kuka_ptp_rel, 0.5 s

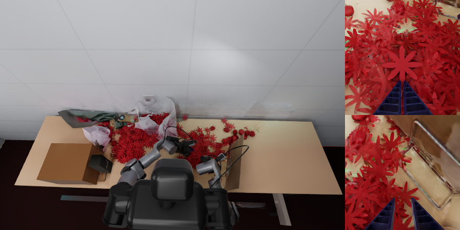R joints 1 -22 14 -123 10 97 -20, 295 -335 55, 33 -43 -84, -79 -61 0, 28. L joints -48 10 -44 -67 57 49 127, 402 -159 60, 16 -70 -70, -97 -22 0, 6. Camera -35 -41 1359, 50 3 -87, 3 -100 -2

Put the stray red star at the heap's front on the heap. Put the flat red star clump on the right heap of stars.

R: PTP_REL {A1 0.10, A2 -0.18, A3 0.08, A4 -0.11, A5 -0.09, A6 0.04, A7 0.15}
R: GRIP(28.0)
L: PTP_REL {A1 -3.47, A2 -0.01, A3 -4.52, A4 5.40, A5 5.26, A6 -4.54, A7 1.11}
L: GRIP(0.0)
